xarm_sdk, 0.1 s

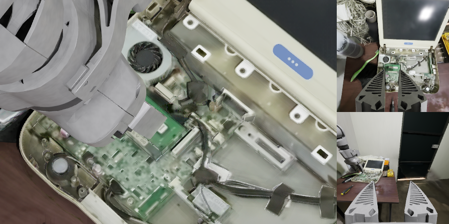R 361 -263 213, 94 0 -34, 1 -100 3, 119. L 669 73 76, 30 -2 -95, -7 -100 0, 47. Camera 447 -143 804, 30 23 -93, 60 -80 -1
right.set_servo_cartesian([360.7, -262.8, 212.8, 174.8, -70.2, 5.4])
right.set_gripper_position(840)
left.set_servo_cartesian([669.1, 72.7, 75.7, 179.8, -17.3, -3.9])
left.set_gripper_position(335)

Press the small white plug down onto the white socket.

left.set_servo_cartesian([666.4, 74.6, 77.6, 180.1, -16.7, -4.0])
left.set_gripper_position(339)
